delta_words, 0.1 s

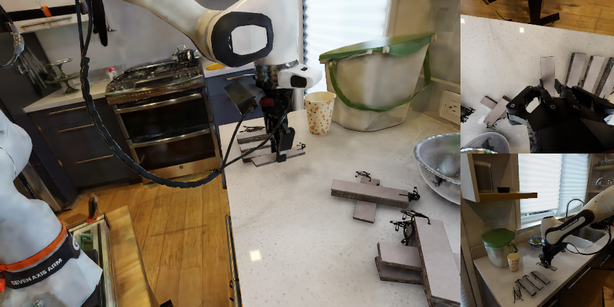R 66 319 526, -4 100 -1, -19 0 98, 35. Camera 369, -8 49 87, 99 17 0

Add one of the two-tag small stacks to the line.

R left 17 up 1 away 20 cw 8 tipright 3 close 35
